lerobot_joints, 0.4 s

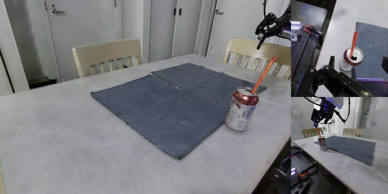R joints -15 -13 -20 -150 32 107 22, 320 -55 223, -2 71 -71, 97 18 16, 88. Camera 192 508 330, 66 -59 -48, -65 -76 4
{"j1.pos": -14.9, "j2.pos": -12.6, "j3.pos": -20.3, "j4.pos": -150.4, "j5.pos": 32.4, "j6.pos": 107.4, "j7.pos": 21.5, "grip.pos": 100}

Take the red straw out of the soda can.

{"j1.pos": -12.0, "j2.pos": -10.3, "j3.pos": -18.3, "j4.pos": -154.0, "j5.pos": 37.0, "j6.pos": 112.6, "j7.pos": 19.0, "grip.pos": 100}
